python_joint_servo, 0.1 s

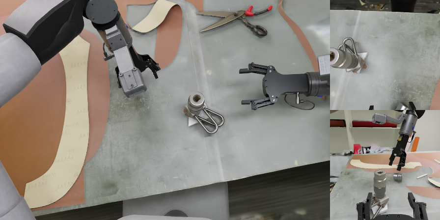R joints 85 69 -116 -82 89 -30 75, 386 -169 140, -1 100 -7, 100 1 0, 69. L joints -116 22 134 -73 -45 -41 -73, 419 86 98, -28 -23 -93, -36 92 -12, 70. Camera 154 6 867, 24 3 -97, 0 -100 -3
right.servo_j([1.481, 1.196, -2.028, -1.425, 1.551, -0.532, 1.310])
right.gripper.move(0.069)
left.servo_j([-2.026, 0.380, 2.335, -1.270, -0.784, -0.710, -1.271])
left.gripper.move(0.070)

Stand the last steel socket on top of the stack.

right.gripper.move(0.070)
left.servo_j([-2.064, 0.377, 2.325, -1.342, -0.521, -0.782, -1.148])
